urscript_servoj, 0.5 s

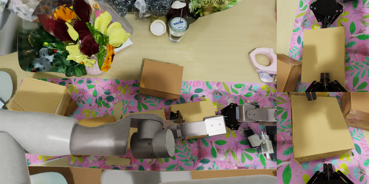R joints 32 92 -80 -108 28 -18 24, 287 -260 22, 28 67 -69, 96 -22 19, 2. L joints -69 18 98 -121 -75 61 31, 270 -118 90, 27 -48 -84, -96 -2 -29, 2. Camera 118 49 823, 36 -6 -93, -16 -99 0
servoj([0.5573, 1.6047, -1.3955, -1.8893, 0.4954, -0.3066, 0.4210]) # right
rq_move(249) # right
servoj([-1.2056, 0.3166, 1.7056, -2.1110, -1.3135, 1.0623, 0.5390]) # left
rq_move(248) # left

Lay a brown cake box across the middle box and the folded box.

servoj([0.6108, 1.5439, -1.3460, -1.6988, 0.6729, -0.4506, 0.5738]) # right
rq_move(245) # right
servoj([-1.4838, 0.5265, 1.8173, -2.2037, -1.2088, 0.9245, 0.1617]) # left
rq_move(246) # left
